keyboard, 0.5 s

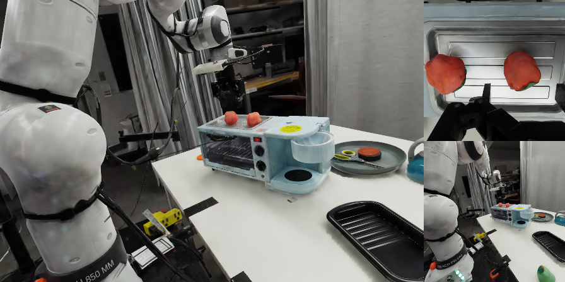R 37 205 950, 2 100 -1, -73 2 68, 77. Camera 467, -6 33 94, 98 18 0

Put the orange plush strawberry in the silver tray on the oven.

> a1 r35 x1
